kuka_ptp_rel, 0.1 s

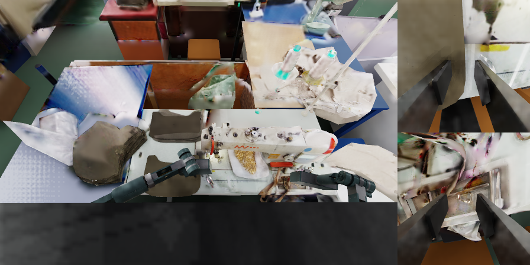R joints -122 80 118 -110 25 75 -9, 306 -496 29, 18 -2 -98, -23 -97 -2, 38. L joints -90 -105 150 -72 2 75 -60, 346 -7 25, 0 -20 -98, 0 -98 20, 30. Torso joints 259. Base. Camera 112 -2 886, 48 0 -88, 0 -100 0

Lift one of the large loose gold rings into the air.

R: PTP_REL {A1 3.04, A2 -0.46, A3 0.09, A4 1.38, A5 -1.14, A6 3.60, A7 1.14}
R: GRIP(36.8)
SET_base({forward 0.0, left 0.0, turn_left 0.05})
